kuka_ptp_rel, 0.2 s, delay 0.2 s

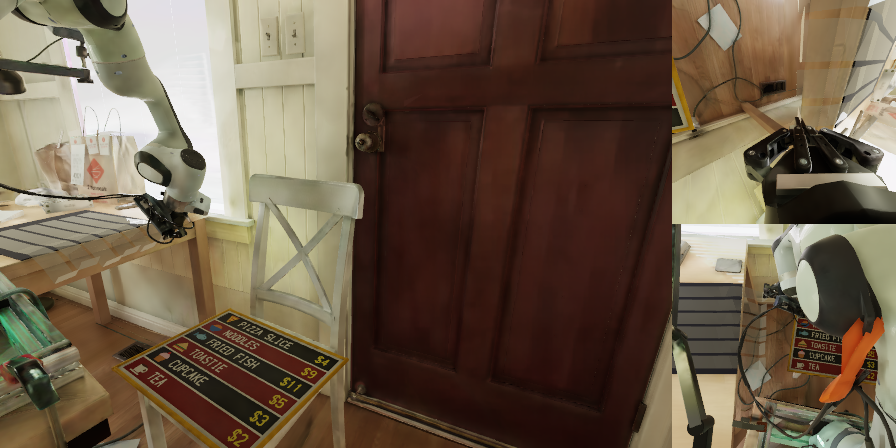R joints 25 48 3 -110 90 149 -64, 497 356 -25, 2 65 -76, -13 75 64, 2. Camera -20 -708 325, 77 57 -29, 59 -81 -1

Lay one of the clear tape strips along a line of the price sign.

PTP_REL {A1 0.12, A2 -6.47, A3 -1.62, A4 -4.00, A5 -5.09, A6 -0.41, A7 4.36}
GRIP(0.1)
